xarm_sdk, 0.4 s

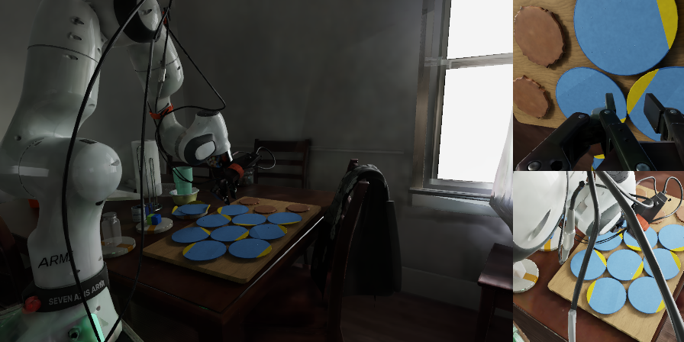R 569 217 104, 36 19 -91, -92 -8 -38, 35. Camera -123 -622 437, 69 69 -21, 70 -71 -4
arm.set_servo_cartesian([568.6, 217.2, 103.9, -157.2, 8.5, -81.2])
arm.set_gripper_position(340)

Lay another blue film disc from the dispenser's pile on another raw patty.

arm.set_servo_cartesian([575.8, 288.2, 102.3, -171.4, 9.2, -107.4])
arm.set_gripper_position(386)
